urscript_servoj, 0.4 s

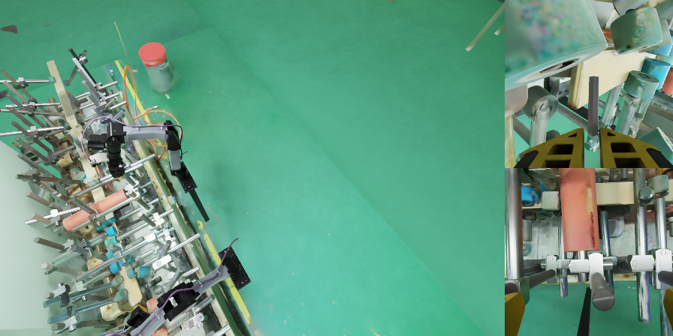R joints -14 78 97 -82 -7 -12, 279 -358 1197, 47 1 -88, 0 -100 -2, 93. L joints 8 141 115 -73 53 1, 459 242 955, 2 -80 -60, 19 -58 79, 6. Camera 8 502 2270, -25 -41 -88, -85 53 0
servoj([-0.2381, 1.3554, 1.6965, -1.4354, -0.1230, -0.2042]) # right
rq_move(0) # right
servoj([0.1410, 2.4593, 2.0056, -1.2701, 0.9214, 0.0124]) # left
rq_move(239) # left

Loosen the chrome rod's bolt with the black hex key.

servoj([0.1687, 2.4287, 1.9987, -1.2832, 0.9246, 0.0533]) # left
rq_move(255) # left
